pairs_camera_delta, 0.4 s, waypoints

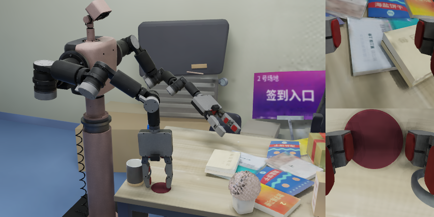R -18 343 1719, 6 94 33, -98 0 18, 78. L 352 121 1980, 55 68 -49, -74 13 -66, 106. Camera 931, 0 -94 -34

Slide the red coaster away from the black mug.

R: position x=+3 y=+1 z=+1 rotation rx=+0.4 ry=-0.1 rz=+0.0 grip=+2 | L: position x=+0 y=+0 z=+0 rotation rx=+0.7 ry=+0.0 rz=+0.0
